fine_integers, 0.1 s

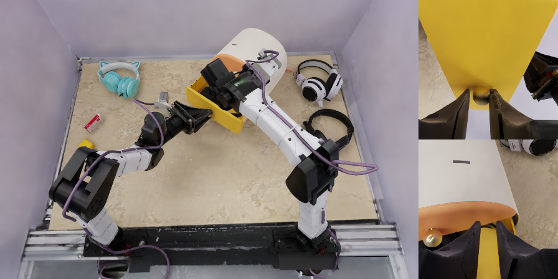R 448 -151 234, 67 -63 -40, -74 -64 -22, 19. L 390 2 160, 68 -72 -12, 9 -8 99, 22. Camera -26 -8 898, 40 1 -92, -2 -100 -1
44801,-15063,23429,21183,-11528,15350,1886,39047,221,15975,15966,6433,5621,2186

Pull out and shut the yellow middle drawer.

39667,-12200,24845,22255,-10025,14045,1938,39052,224,15982,15964,6435,5626,0
